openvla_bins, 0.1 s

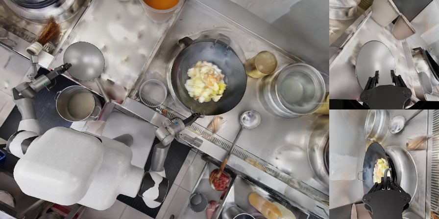R 189 32 954, 75 -36 55, -25 63 74, 9. L -578 -266 1030, 58 -66 48, 76 23 -60, 35. Camera 1181, 9 -8 -99

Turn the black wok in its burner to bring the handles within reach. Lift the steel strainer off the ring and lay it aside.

132 129 128 129 128 123 0 139 130 130 131 126 138 124
